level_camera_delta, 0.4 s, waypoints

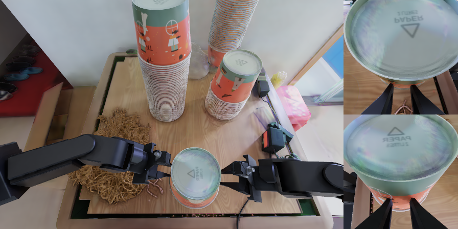R 137 464 72, -75 65 10, 13 -1 99, 25. L -12 468 94, 75 65 -9, -12 1 -99, 25. Base. Camera 609, 0 85 52, 100 0 0

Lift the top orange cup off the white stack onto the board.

R500537498502496505500 L500535499501500500499 B499500500
